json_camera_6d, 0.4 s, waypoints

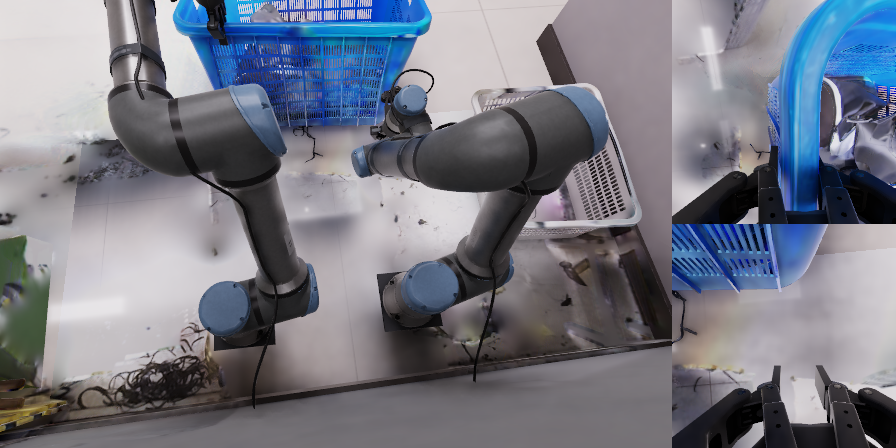R 168 -279 1174, -5 7 100, 100 -2 5, 35. L -302 -506 965, -3 34 94, -3 -94 34, 29. Camera 1204, 4 -33 -94
{"right": {"position": [0.168, -0.279, 1.174], "rotation": [-0.028, -0.997, 0.068, 0.998, -0.025, 0.054], "gripper": 0.035}, "left": {"position": [-0.302, -0.506, 0.965], "rotation": [-0.999, 0.023, -0.035, -0.033, -0.941, 0.335], "gripper": 0.029}}

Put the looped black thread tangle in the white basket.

{"right": {"position": [0.025, -0.279, 1.254], "rotation": [-0.027, -1.000, -0.011, 0.998, -0.027, 0.050], "gripper": 0.034}, "left": {"position": [-0.303, -0.506, 0.965], "rotation": [-0.999, 0.023, -0.035, -0.033, -0.941, 0.336], "gripper": 0.000}}
